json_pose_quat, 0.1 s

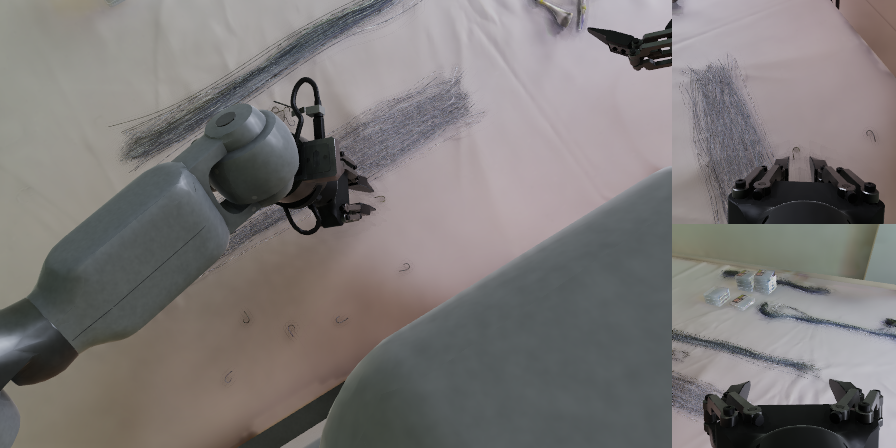R 299 -454 226, 76 29 -58, 37 -93 1, 89. L 281 -134 23, -21 -44 -87, -89 45 0, 25. Camera 116 17 1091, 15 -9 -98, -52 -85 0
{"right": {"position": [0.299, -0.454, 0.226], "rotation": [0.080, -0.873, -0.168, -0.451], "gripper": 0.089}, "left": {"position": [0.281, -0.134, 0.023], "rotation": [0.213, 0.508, -0.823, 0.134], "gripper": 0.025}}

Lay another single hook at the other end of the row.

{"left": {"position": [0.278, -0.143, 0.023], "rotation": [0.218, 0.525, -0.810, 0.144], "gripper": 0.026}}
